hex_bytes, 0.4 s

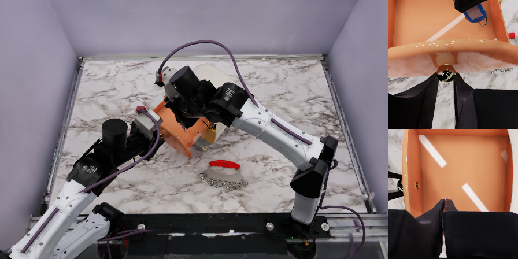R -47 689 432, -54 72 44, 63 -2 78, 3. L -107 739 389, 62 40 67, 73 1 -68, 22. Camera 965, 0 87 49, 100 0 0

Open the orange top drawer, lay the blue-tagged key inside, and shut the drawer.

7F87FF803801803802FFF8048097F6800800800FFF
